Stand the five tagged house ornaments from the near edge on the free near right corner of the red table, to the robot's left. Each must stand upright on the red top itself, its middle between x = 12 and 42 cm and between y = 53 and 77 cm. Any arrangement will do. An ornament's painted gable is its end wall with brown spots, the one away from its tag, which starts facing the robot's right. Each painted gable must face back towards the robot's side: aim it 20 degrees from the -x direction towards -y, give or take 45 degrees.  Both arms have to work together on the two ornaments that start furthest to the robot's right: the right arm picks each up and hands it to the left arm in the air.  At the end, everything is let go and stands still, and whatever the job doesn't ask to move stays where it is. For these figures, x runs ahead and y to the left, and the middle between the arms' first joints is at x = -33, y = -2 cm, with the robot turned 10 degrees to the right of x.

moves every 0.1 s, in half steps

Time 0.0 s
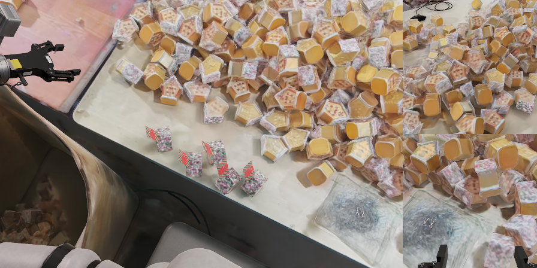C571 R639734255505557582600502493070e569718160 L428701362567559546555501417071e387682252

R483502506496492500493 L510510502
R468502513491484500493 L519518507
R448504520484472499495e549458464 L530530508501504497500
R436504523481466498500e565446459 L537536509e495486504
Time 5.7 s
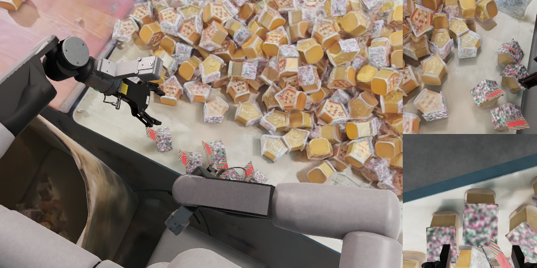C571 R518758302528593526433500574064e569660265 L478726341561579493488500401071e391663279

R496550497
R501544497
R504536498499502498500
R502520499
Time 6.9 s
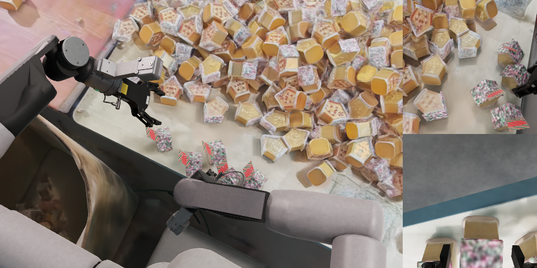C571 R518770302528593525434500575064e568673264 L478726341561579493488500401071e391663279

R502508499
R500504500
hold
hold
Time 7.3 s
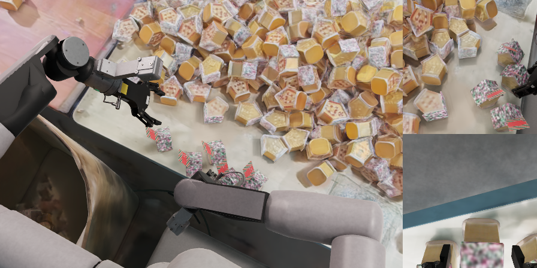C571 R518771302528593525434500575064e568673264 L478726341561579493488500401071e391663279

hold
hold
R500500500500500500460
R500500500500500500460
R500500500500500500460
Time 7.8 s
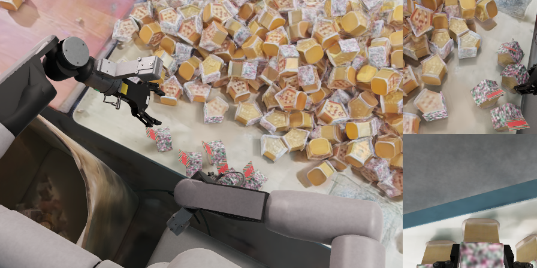C571 R518771302528593525434500575045e568673264 L478726341561579493488500401071e391663279

R500500500500500500460
R500500500500500500460
R500500500500500500460
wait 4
R500472500500498500490
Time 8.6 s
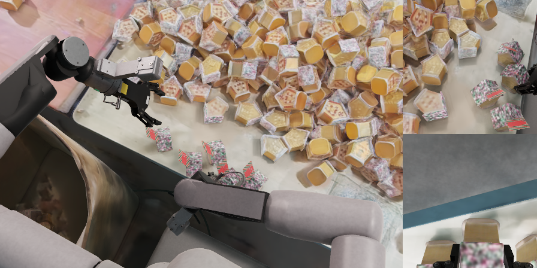C571 R518770301528593524433501575044e568672264 L478726341561579493488500401071e391663279

R500444500500494500490
R501424506501486502490
R504422509501480502490
R505430511503480501490e516422501
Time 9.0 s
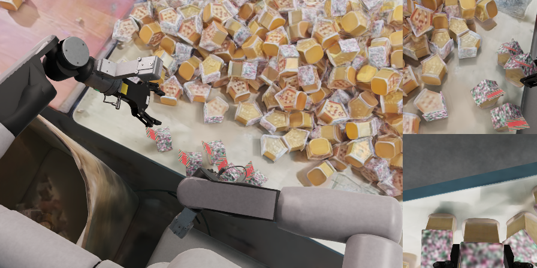C571 R518757302524593526426500567044e573663264 L478726341561579493488500401071e391663279

R504438514502474499490e514418498
R509438520504464498490
R508446518502460499490
R508452518502462499490
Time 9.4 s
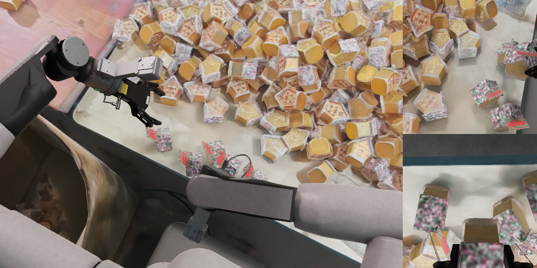C571 R518748304518593531413501549044e576652263 L478726341561579493488500401071e391663279

R506458517503462501490e524446485
R504462518503462501490e523448483
R507466519504462498490
R505470520502462499490
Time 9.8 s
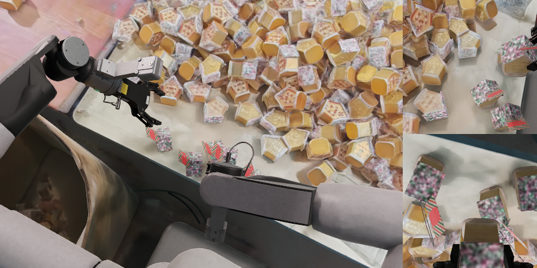C571 R518740307507593537402500518044e581643260 L478726341561579493488500401071e391663279

R501474517502462499490
R499476521504464500490
R496482520504464500490
R496484520502462499490e525506488
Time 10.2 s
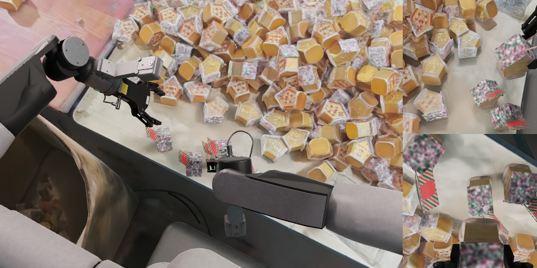C571 R517735311497592539401501490044e585639257 L478726341561579493488500401071e391663279

R494488520502462499490e524516491
R485490520504464503490
R484492518504464503490
R487492519504464503490
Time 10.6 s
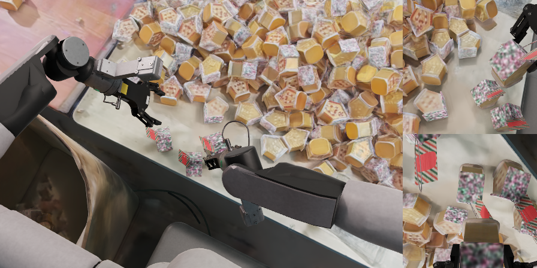C571 R514734315485591539407501462044e588641256 L478726341561579493488500401071e391663279

R489492523504464503490e515518495 Le502490504
R490494522504464503490e516522497 Le502490504
R485494520500464504490
R485492520502464504490
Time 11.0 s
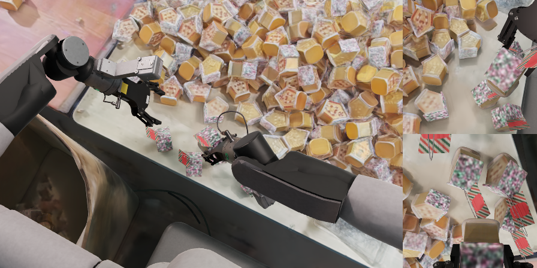C571 R511732319473590535422501438044e590644255 L478725341561579493488501401071e391662279

R486490522504464503490
R484494518502462504490
R485494520502462504490e493510508
R490496520502464504490e488508508
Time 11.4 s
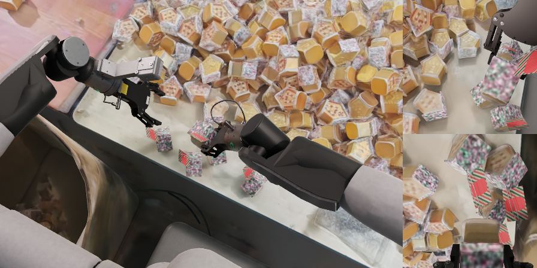C571 R508731323462588528442501418044e588644256 L478726341561579493488500401071e391662279

R484494518500464504490 L501504493500506504500
R485494520502462504490 L501508484500512509500
R487492524501462502490 L507508472501518513500e507516510
R489494523501464502490 L505508469502522514500e508510512
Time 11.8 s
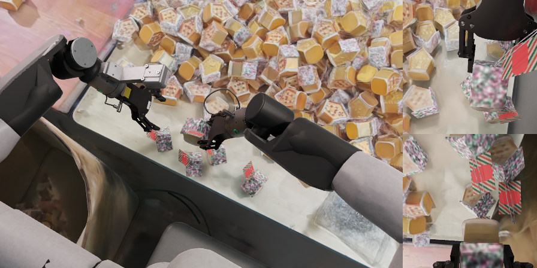C571 R504729327453587516467499405044e583643259 L477728337554584488479500402071e392666280

R495496518503480501490e483512510 L521506475502514510500
R502500508e502516504 L542504485
R496500497 L555504481
L558504482
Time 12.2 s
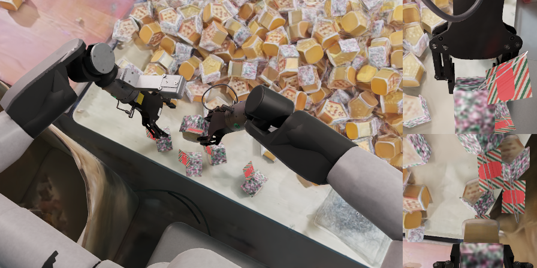C571 R504729328452587514473500404044e582645260 L485729334550585487476500403071e395670283

L551504483
L531502490
L523502493e506496508
Re506516499 L523502493e505494511
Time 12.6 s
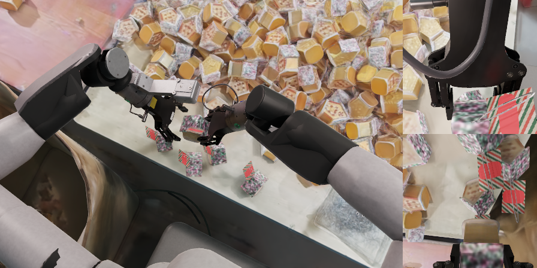C571 R504729328452587514473501404044e582645260 L491730332551585487475500403071e397674285

Re508518498 L521502492
L519500493
L519502493
L515502495
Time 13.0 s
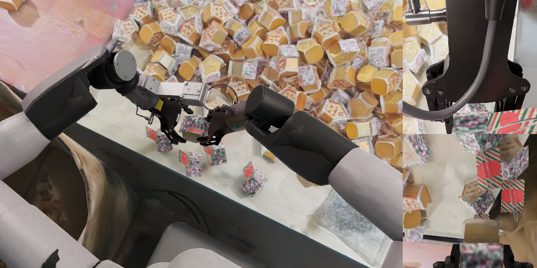C571 R504729328452587514473500404044e583647260 L495730331551585487475500403071e399675286

L514502496e503492505
L512502497e501490506
L507500497
Re506516499 L509500496
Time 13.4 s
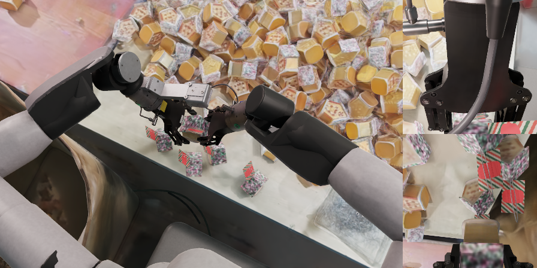C571 R504729328452587514473501404044e583647260 L497730330551585487475500403071e399674287

Re506516499 L507500497
L504500498
hold
hold
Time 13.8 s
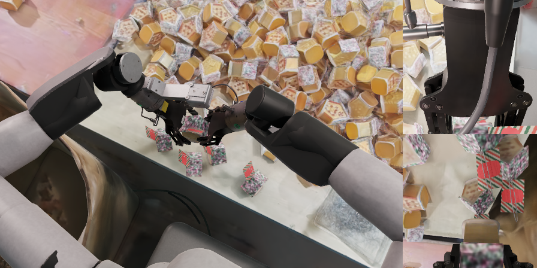C571 R504729328452587514473500404044e583649260 L497730330551585487475500403071e399674287

hold
L502502499500500500460
L502502499500500500460
L500500500500500500460
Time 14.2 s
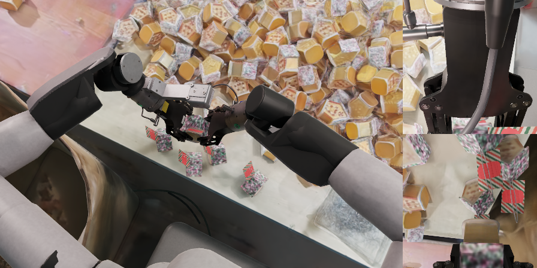C571 R504729328452587514473500404044e583649260 L497731330551585487475500403046e399674288

L500500500500500500460
L500500500500500500460
L500500500500500500460
hold
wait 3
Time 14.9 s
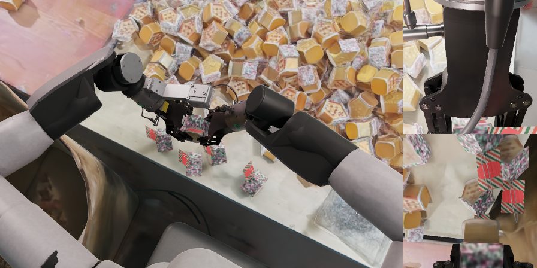C571 R504729328452587514473500404044e583649260 L497731330551585487475500403046e399674288

R500500500500500500520
R500500500500500500520
R500500500500500500517
hold
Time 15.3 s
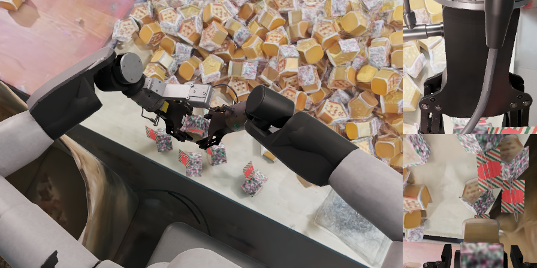C571 R504729328452587514473500404062e583649260 L497731330551585487475500403046e399674287

hold
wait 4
L473498508
L446496516
L426498530500490500490
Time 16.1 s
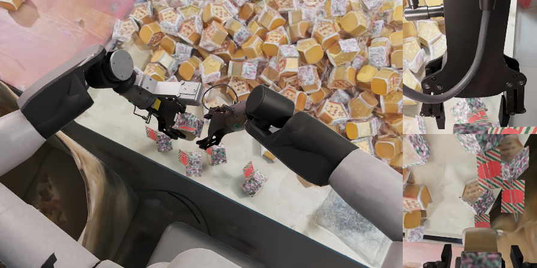C571 R504729328452587514473500404062e583649260 L491730332552584487475500403046e397670285

L426500535500480500490
L432502534500478500490
L437506536500472500490
L440508541500464500490
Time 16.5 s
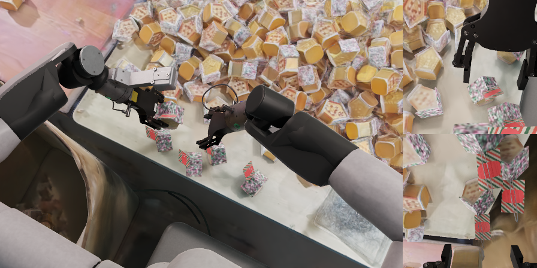C571 R504729328452587514473500404062e584649260 L480729339555583497493500400046e392660280

Re504514500 L442510541498460501490
Re504516500 L447510538500460500490
R502500495498510501500 L449512537500460500490
R511504490499520498500 L452512534500462500490
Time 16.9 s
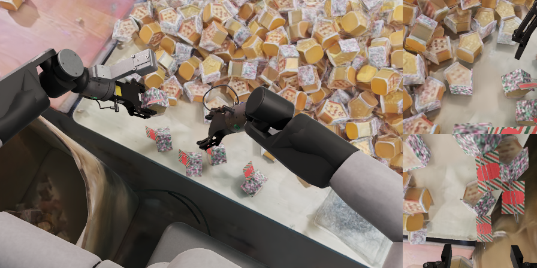C571 R505729328453587516468500405062e585651259 L470731348555582513522500403046e390650275

R517506483499528498500 L454510533500462500490
R520508477499534498500 L454508533499460498490
R522508476499536498500 L454508535499460498490
R519508475497536499500 L453508537502462499490
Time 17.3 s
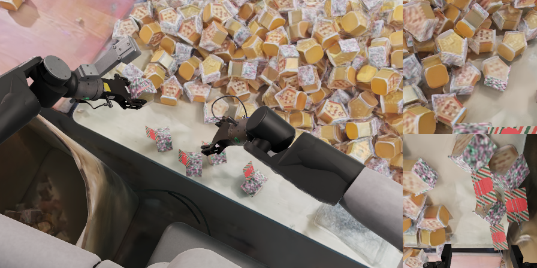C571 R509731324461588526445501417062e592658255 L462733355551581528549499413046e389645273

R519508475498538501500 L455506536502462499490
R519510475498538501500 L457504536502460499490
R519510474498536501500e519512484 L457504536502460499490
R519510475497536499500e515484491 L457506536502462499490
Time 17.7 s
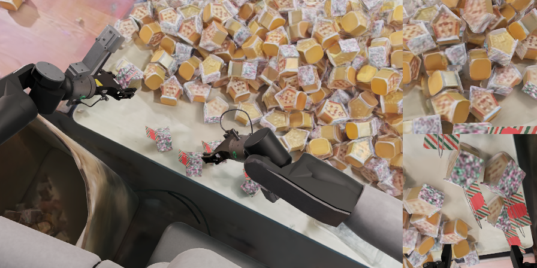C571 R513733319469589534424498436062e597666251 L453734363541580543572500431046e389644272

R533506485501536493500 L454508533502462499490
R527506483500536496500 L451508532504462498490e504494503
R523508478499536498500 L448510531504460498490
R521510479499536498500 L442512527502460499490
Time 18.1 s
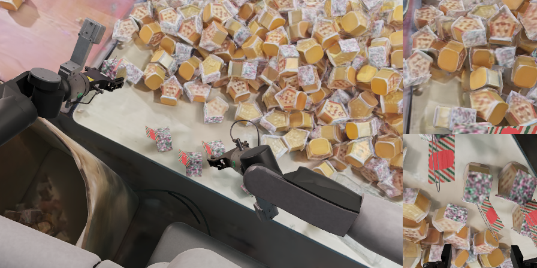C571 R518735315482590540409500459062e598665250 L443735369528579554589500454046e389643272

R521510479499536498500 L440514524502462499490
R521508479497536499500 L438516523500462500490
R521508479497536499500 L435516522500460500490
R522508481500536500500e497484504 L435514522503460501490
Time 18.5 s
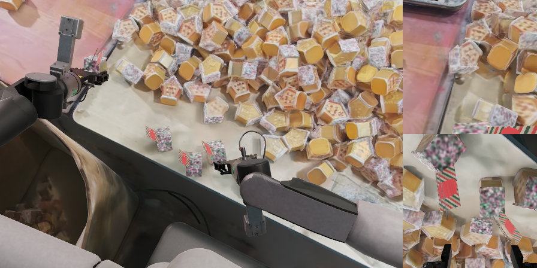C571 R523737310494591541401500487062e598666250 L430739373512579561598500481046e389645273

R519510480500536500500e496476506 L433516518503460501490
R524504485501534497500 L431518517502460499490
R510500493500518500500 L457510511502478499490
R507502490500520500500e493478508 L457510511502478499490
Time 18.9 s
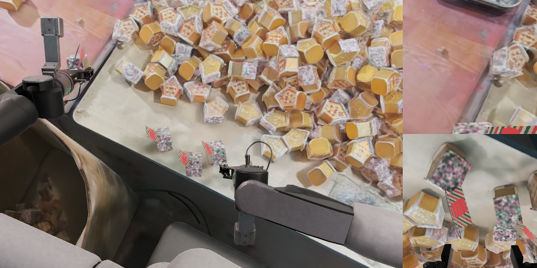C571 R527739306504592539400500509062e598663251 L419741376498578562600500503046e389648274

R514504487500530500500e490472511 L441514515502466499490
R511500495502518499500 L456512510500476500490
R510502493500520500500 L459510511500476500490
R514506487500530500500e489482510 L441514515500466500490
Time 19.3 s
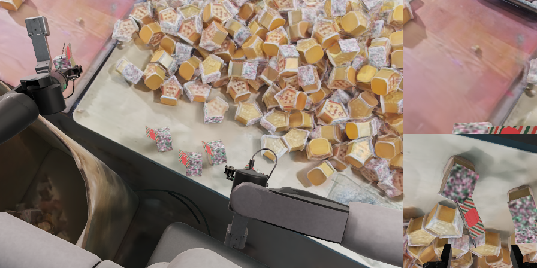C571 R531741303512593536404501529062e596659253 L408744378485578560597500524046e390651275

R505504491501518502500e487468510 L458508513503476501490
R508504498503518501500 L458508513503476501490
R514510493503530501500 L441512515502466499490
R506510493500520500500e486484509 L457510511502476499490
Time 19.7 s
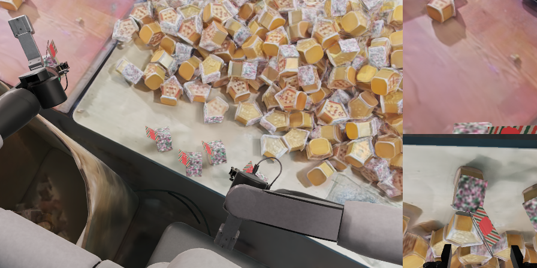C571 R534743300518593533411501546062e594657254 L398747380473578557591500542046e391657278

R502518495500520500500e480480514 L458508513502476499490
R510520502504530500500 L441512515502466499490
R504518498501518502500 L457508511502476499490
R497538499501518502500e475502516 L459510512502478499490
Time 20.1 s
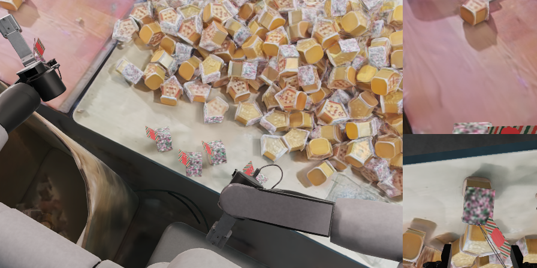C571 R535748298523593529420501560062e591656256 L389749382464578552582500557046e392662280

R495560504503528501500e458512524 L444514513503468501490
R497544508502520499500 L457510511503474501490
R494518505 L459514512502474499490e517552512
R492502506e486480507 L441518515502466499490e529566520
